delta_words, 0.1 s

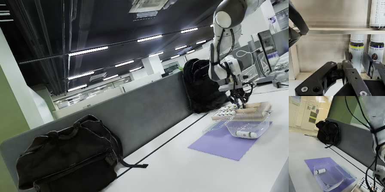R 545 354 928, -6 100 -1, -58 -2 81, 23. Camera 377, -2 5 100, 93 38 0

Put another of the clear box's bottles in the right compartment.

R left 4 down 1 away 2 tipaway 1 ccw 1 tipright 3 close 23
